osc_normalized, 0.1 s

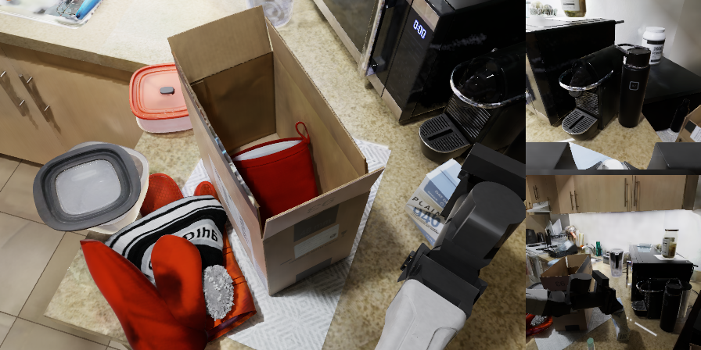R 538 -218 204, 92 -33 -23, -33 -94 2, 21. Camera 120 1 798, 52 14 -84, 27 -96 0

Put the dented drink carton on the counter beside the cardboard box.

[0.000, 0.000, 0.000, 0.000, 0.000, 0.000, 0.72]
